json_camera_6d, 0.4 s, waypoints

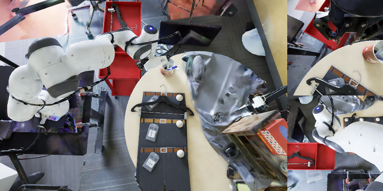R 13 -175 1151, -6 40 91, 88 -40 24, 44. Camera 1197, 0 -24 -97
{"arm": {"position": [0.013, -0.175, 1.151], "rotation": [-0.465, -0.821, 0.332, 0.883, -0.405, 0.236], "gripper": 0.044}}

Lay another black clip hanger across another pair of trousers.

{"arm": {"position": [-0.068, -0.307, 1.218], "rotation": [-0.080, -0.909, 0.409, 0.995, -0.100, -0.028], "gripper": 0.044}}
